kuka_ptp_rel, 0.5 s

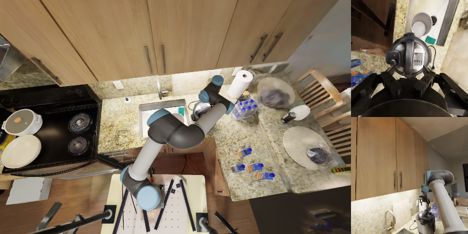R joints -222 -46 65 -110 -90 -151, 659 -415 353, 0 -1 -100, 95 32 0, 85. Camera 36 -145 1347, 45 0 -89, 0 -100 0

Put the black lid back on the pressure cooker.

PTP_REL {A1 0.00, A2 0.06, A3 0.00, A4 0.01, A5 -0.01, A6 0.00}
GRIP(85.0)
